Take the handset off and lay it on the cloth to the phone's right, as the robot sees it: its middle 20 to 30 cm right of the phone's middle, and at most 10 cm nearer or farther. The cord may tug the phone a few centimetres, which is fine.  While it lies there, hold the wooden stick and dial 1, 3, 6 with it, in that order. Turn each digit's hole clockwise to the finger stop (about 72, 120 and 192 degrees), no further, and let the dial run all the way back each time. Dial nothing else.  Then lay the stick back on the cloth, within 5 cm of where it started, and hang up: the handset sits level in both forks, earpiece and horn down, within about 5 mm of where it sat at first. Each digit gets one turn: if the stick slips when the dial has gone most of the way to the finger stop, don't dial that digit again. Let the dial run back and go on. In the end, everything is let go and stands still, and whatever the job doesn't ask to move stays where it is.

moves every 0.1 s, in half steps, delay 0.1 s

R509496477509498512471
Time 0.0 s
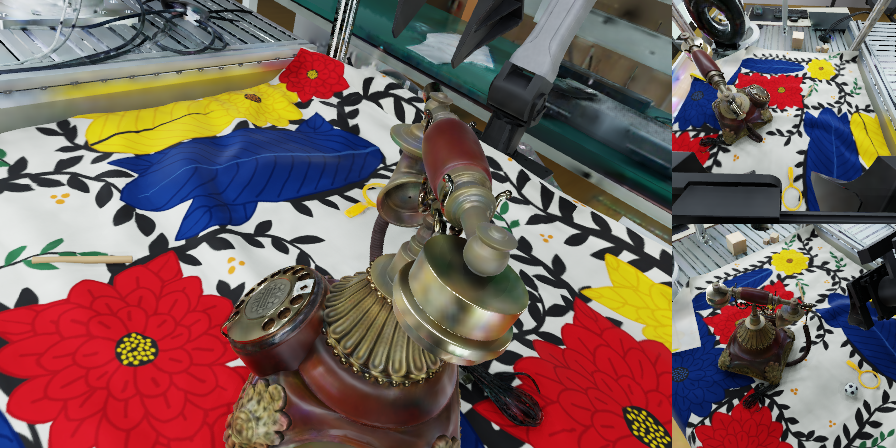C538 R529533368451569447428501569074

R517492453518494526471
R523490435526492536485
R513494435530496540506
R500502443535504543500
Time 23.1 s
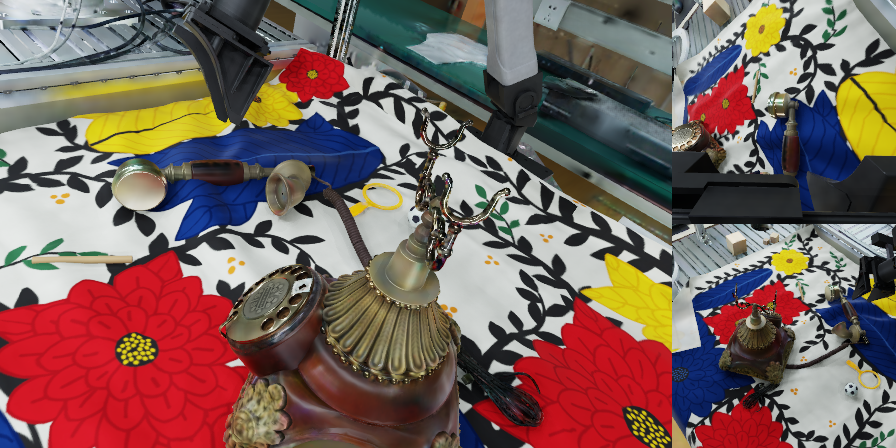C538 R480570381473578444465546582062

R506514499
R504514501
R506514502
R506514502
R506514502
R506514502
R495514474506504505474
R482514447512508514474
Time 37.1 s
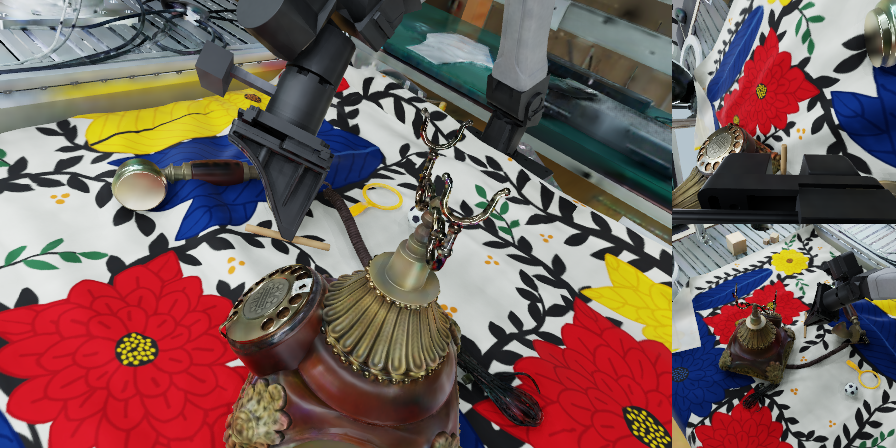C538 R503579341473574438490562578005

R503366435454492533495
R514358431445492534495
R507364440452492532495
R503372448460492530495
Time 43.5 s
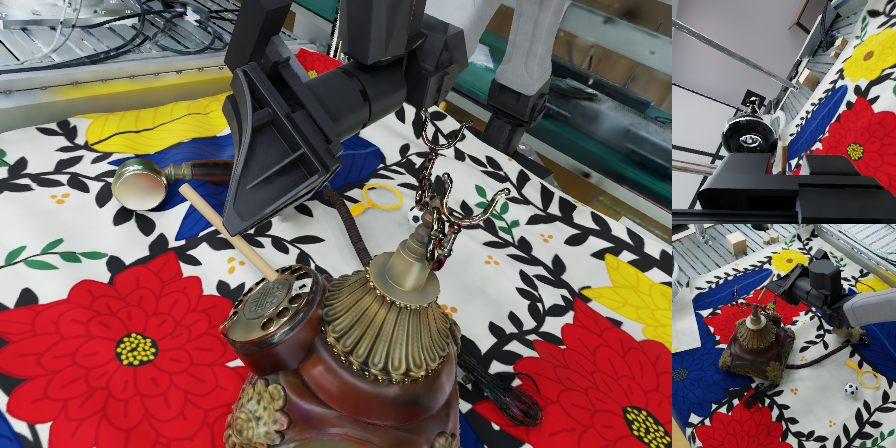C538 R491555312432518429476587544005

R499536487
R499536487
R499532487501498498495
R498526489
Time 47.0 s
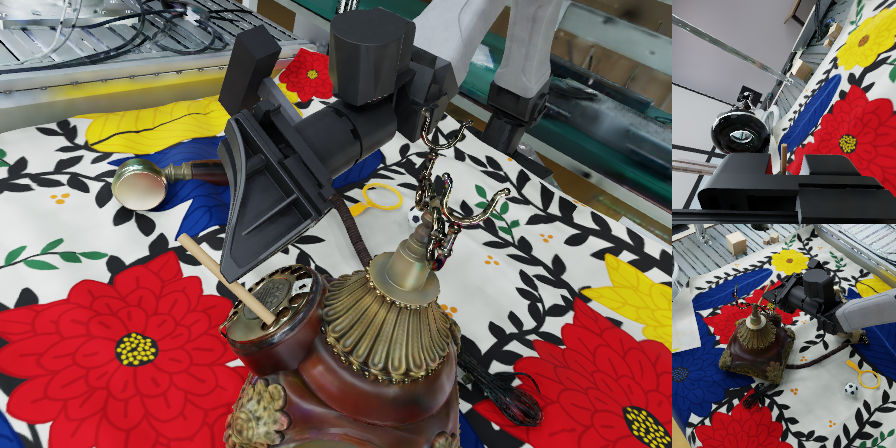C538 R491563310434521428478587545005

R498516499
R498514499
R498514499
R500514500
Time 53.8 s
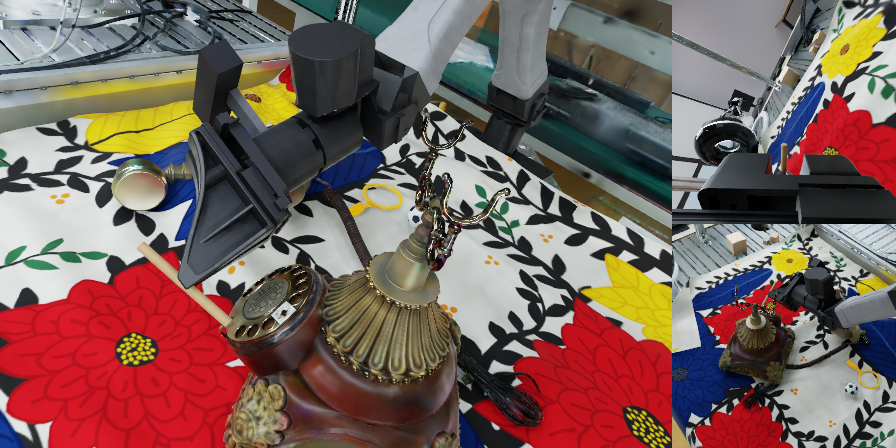C538 R483569312431524432482586548005

R495462494491500508495
R497468498492500507495
R498474499495500504495
R498478499
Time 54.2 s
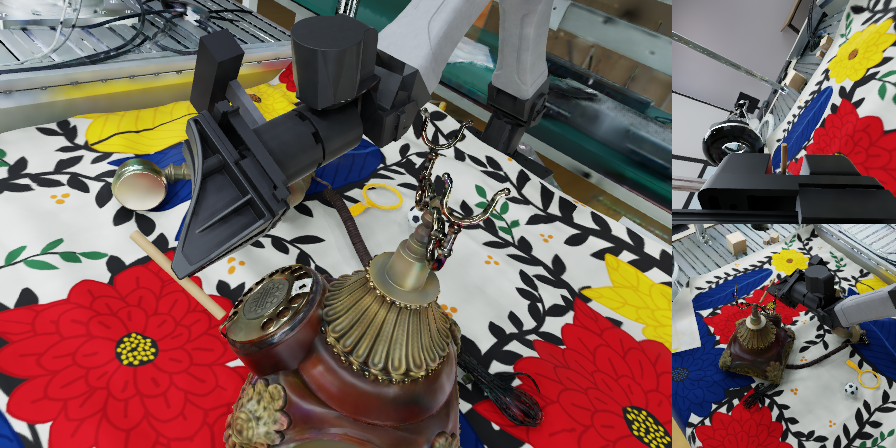C538 R483566311430520431480587546005

R500482500
R500484500
R501488498
R501494498
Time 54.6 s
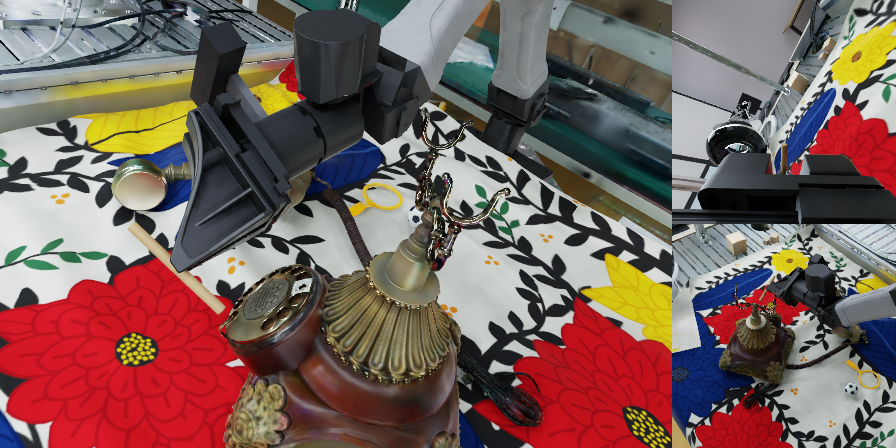C538 R482564311430518431479587545005

hold
R502504501
R502506501
R502506501
R502506501
R502506501
R502506501
R502506501
R502506501
R511492505
R520480510502498501495
R529470514499498502495
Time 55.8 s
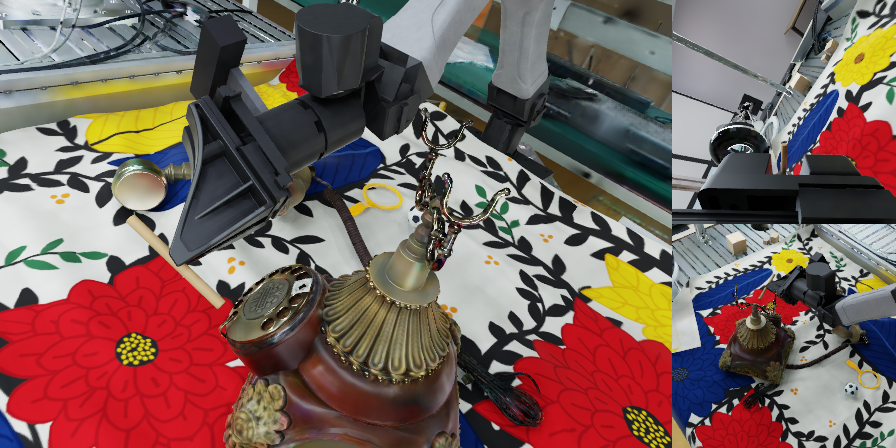C538 R482561311430517431478587544005

R537474517
R540486517
R544496515504496498495
R545502516504496498495
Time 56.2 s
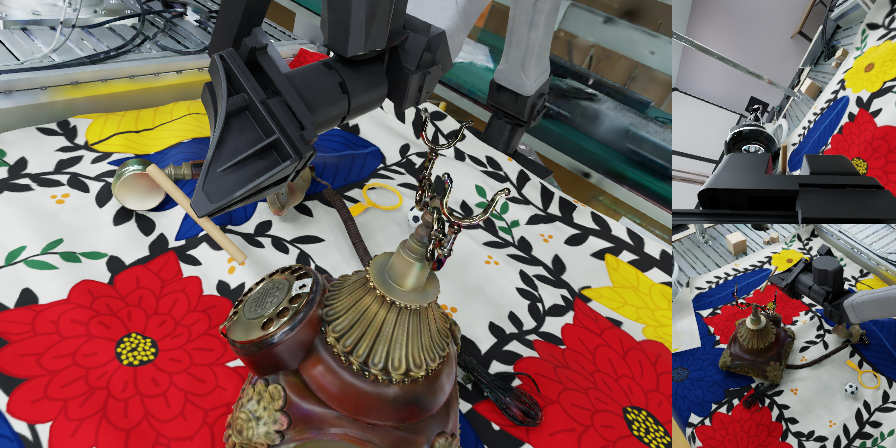C538 R486552313430512430475588541005

R545504516505496496495
R543500516
R544494515503496500495
R534520508505496496495
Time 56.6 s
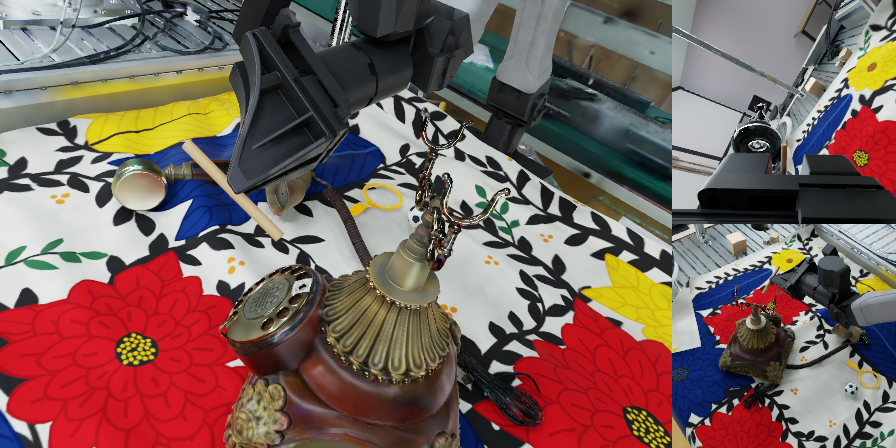C538 R491547316431511429474588539005

R523548499509498492495
R514562495512498491495
R512570494512498491495
R509576494513498489495
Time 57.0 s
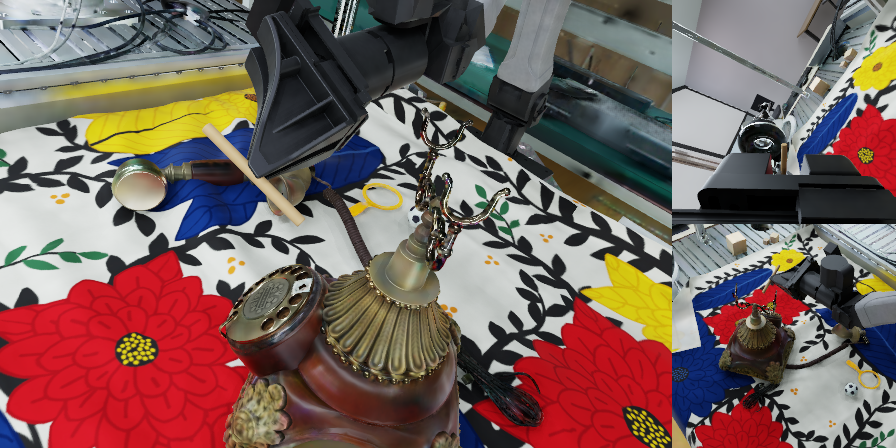C538 R494544316431510428472588538005

R509582494513498489495
R508584493514498488495
R508588493514498488495
R509592492514498488495
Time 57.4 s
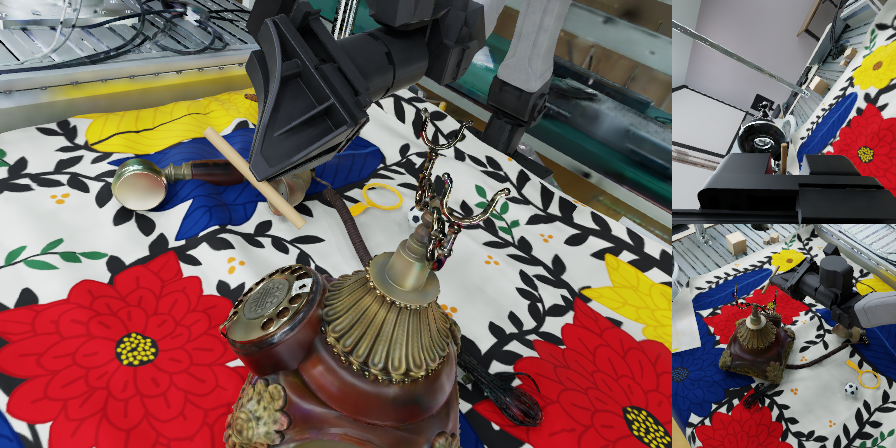C538 R494545315431510428473588539005

R509588492514498488495
R509584492513498489495
R508580493513498489495
R505576494513500489495
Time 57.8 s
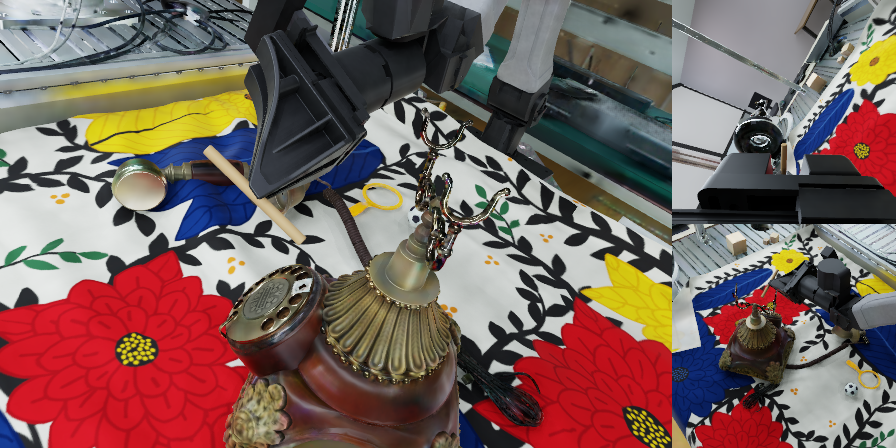C538 R494548315432512428474588540005

R505574494512500491495
R505570494512500491495
R504568495512500491495
R502566497512500491495
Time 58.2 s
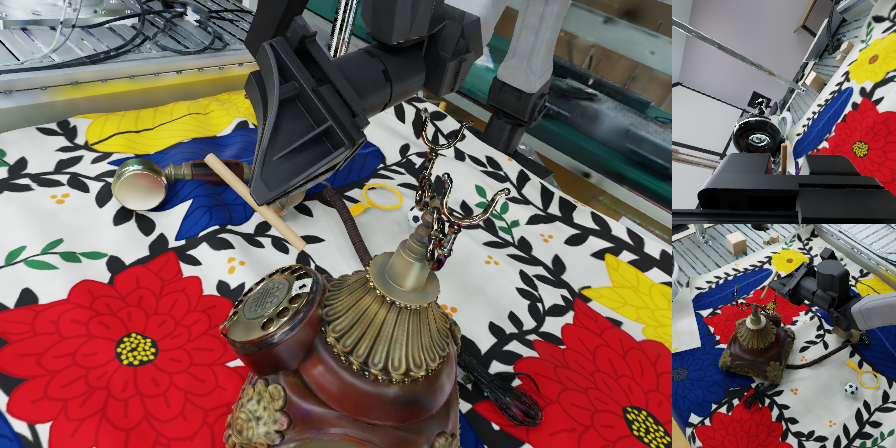C538 R495549314432513428474588540005

R502566497512500491495
R502558497510500493495
R503538500506500495495
R502516501
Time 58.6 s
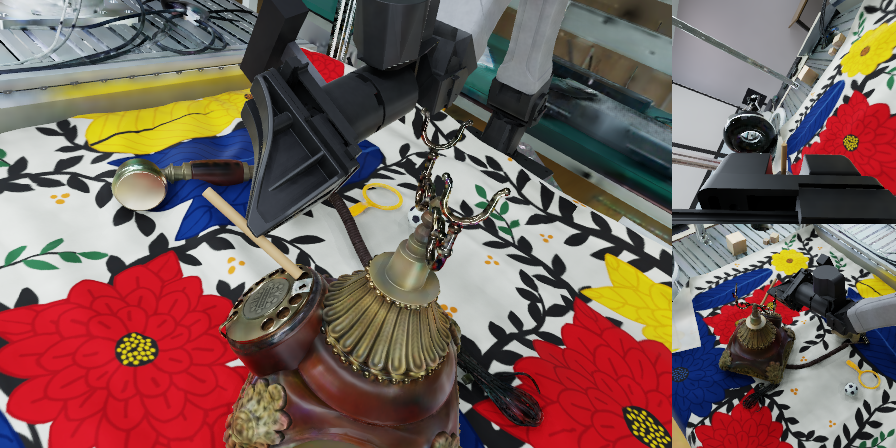C538 R495556314433518428477587543005

R500504503
R499502504
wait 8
R502504501
R501508498
R501512498503500500495
R500514497
R501520496504500498495
R501524496
R501528496
R501530496505498496495
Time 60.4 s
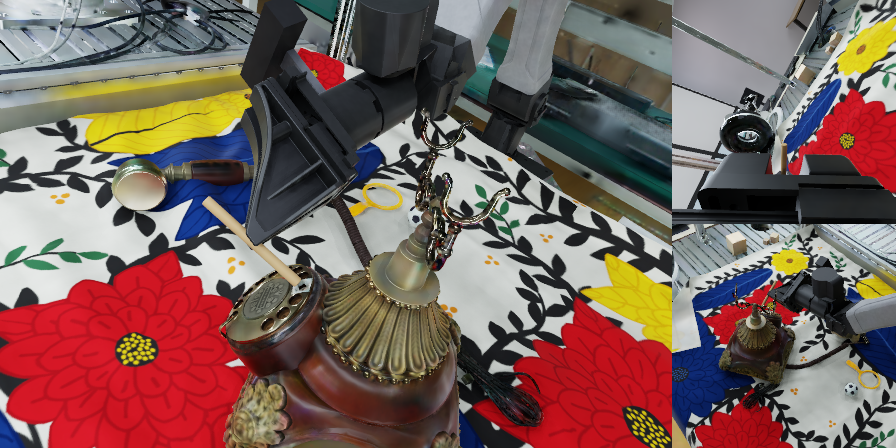C538 R495558314433519429478587544005

R502530494505498496495
R502528494
R502524494
R502520494
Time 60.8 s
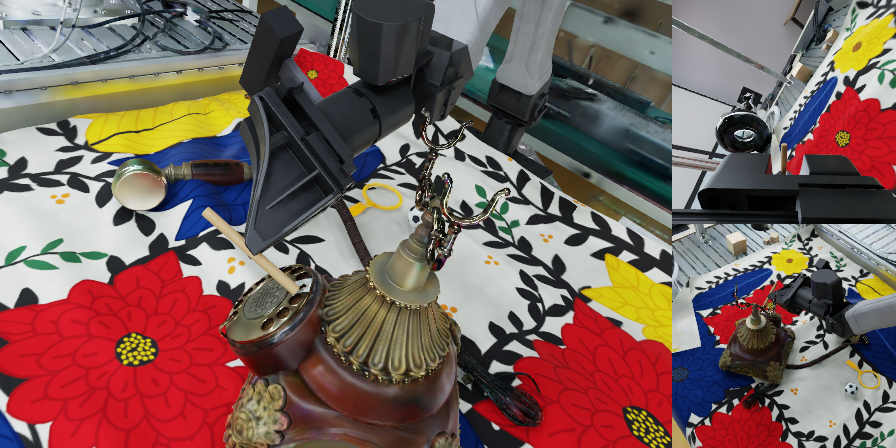C538 R495560314433521429479586546005

R502516494
R502514494
R502514494
R502510494
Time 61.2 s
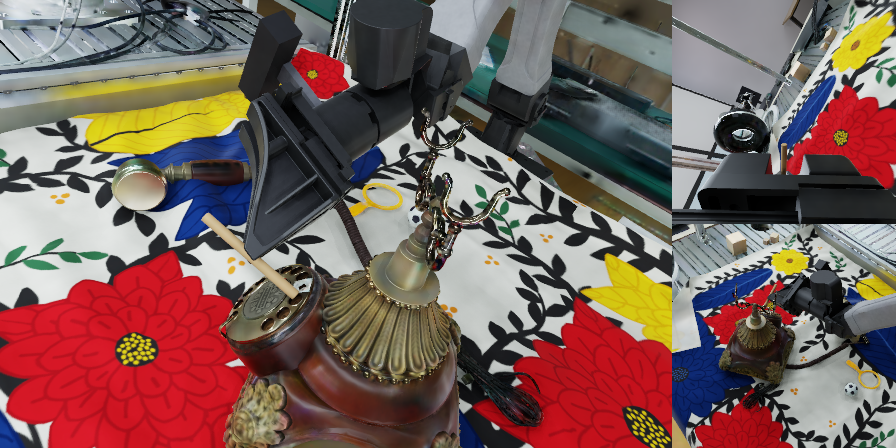C538 R495561314433522429479586546005

R504508495
R502506497
R501504498
R501504498
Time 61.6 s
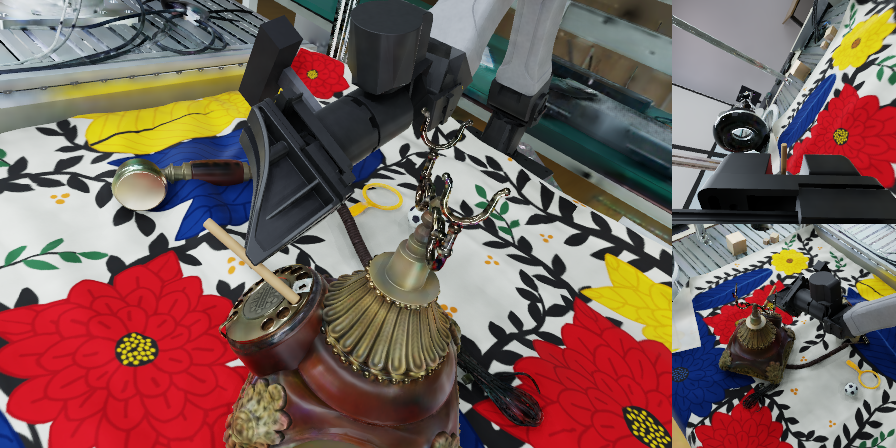C538 R495562314433522429479586546005

hold
R498502496
R496502495
R494502491
R494502488
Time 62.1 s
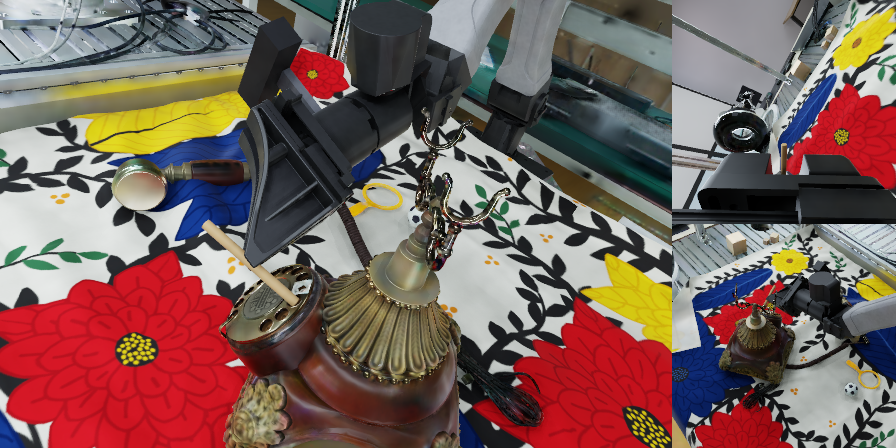C538 R495562313433521429479586546005

R492504487
R491504488
R491504488
R492504491
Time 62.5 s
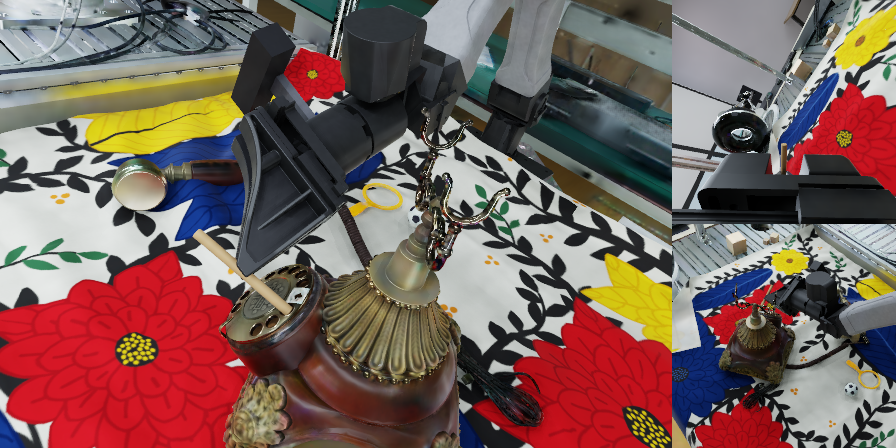C538 R494563311434521428478586546005

R490506493
R488506493
R489508495
R488508496
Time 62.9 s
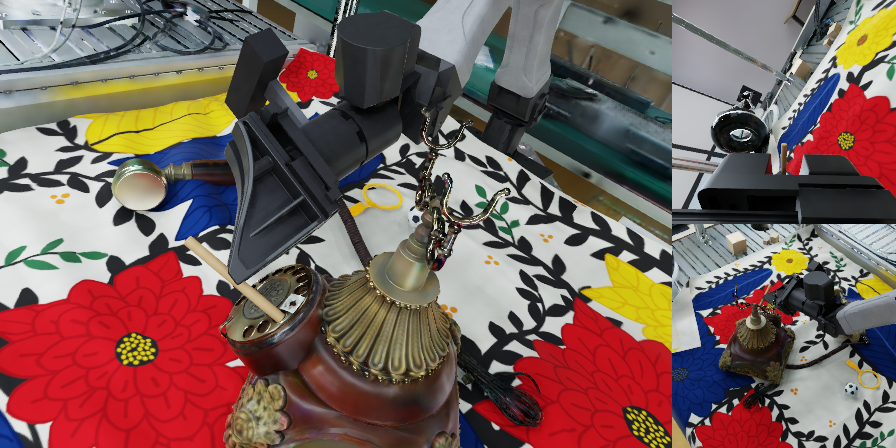C538 R493564310433521428478586545005

R491508498
R490506500
R494506501
R494506501
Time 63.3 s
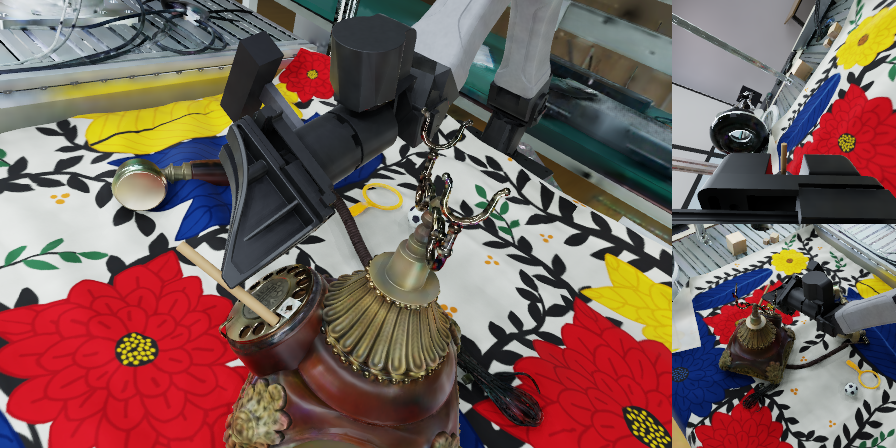C538 R492564309433521428478586546005

R497506500
R496504502
R497504500
hold
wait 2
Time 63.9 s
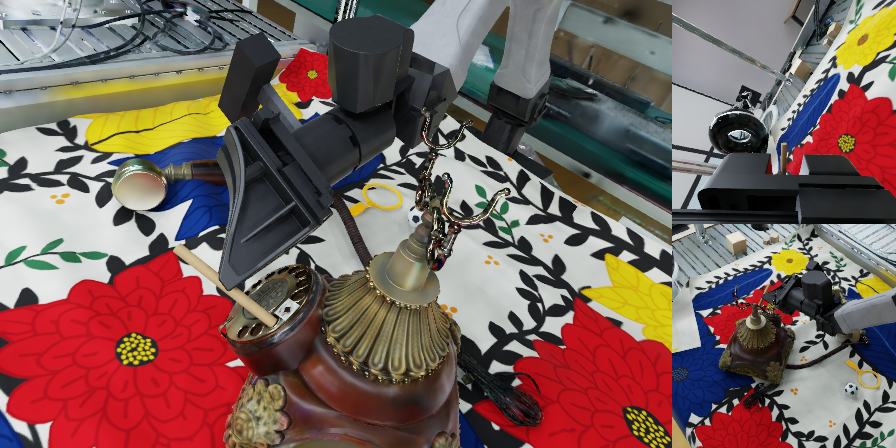C538 R491565309433521429478586546005

hold
hold
R497504500
R494506498
R490512500500502497495
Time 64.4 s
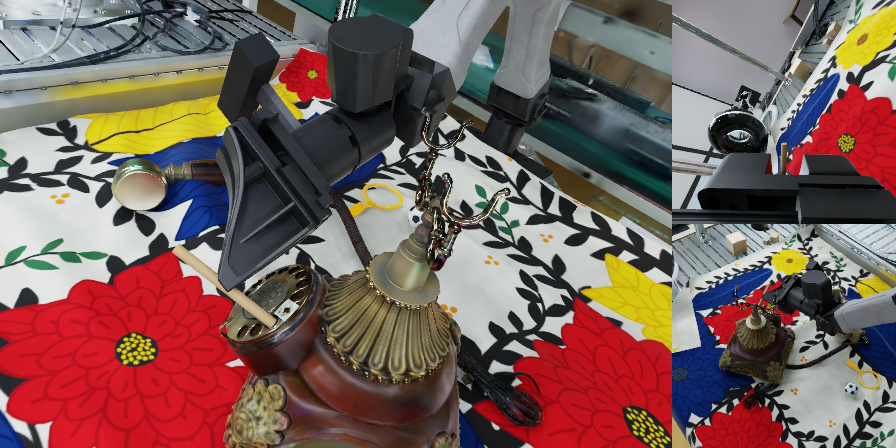C538 R491565309433522429478586546005

R486516502
R485518504
R484518505501502498495
R486518509
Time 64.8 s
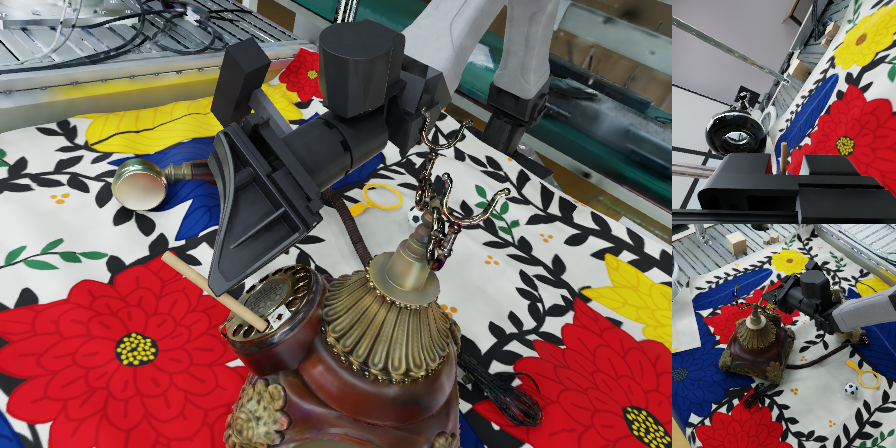C538 R489566309433522429479586546005

R487518511501504498495
R488518513
R485518517502504497495
R483520520502504497495
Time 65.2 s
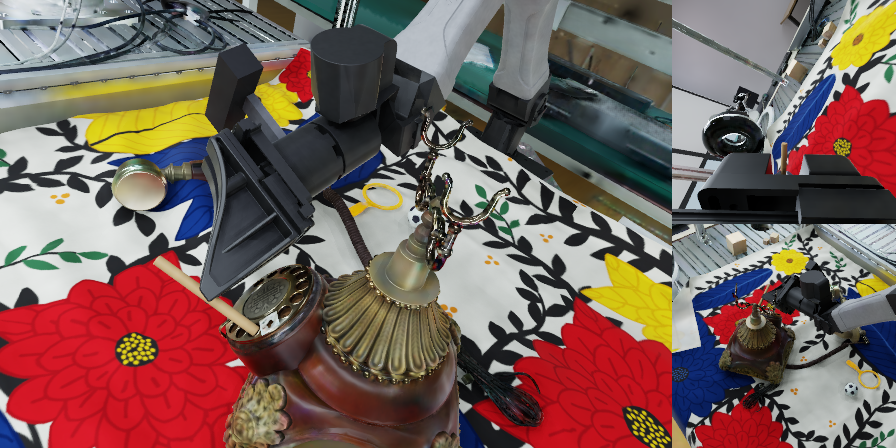C538 R488568309433522430480586547005

R482524521502506497495
R483522520502506497495
R482524524504506498495
R481524526504506498495
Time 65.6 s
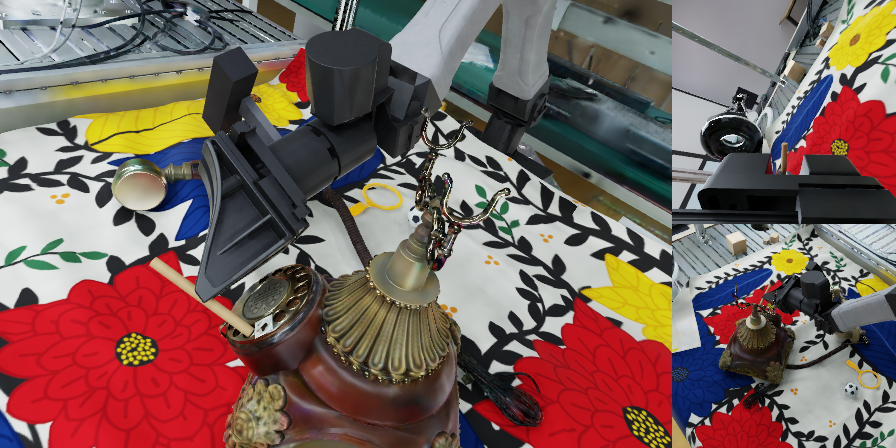C538 R487569309432523430481586547005

R481522526504506498495
R480524527504506498495
R480524527504506498495
R481522526504506498495
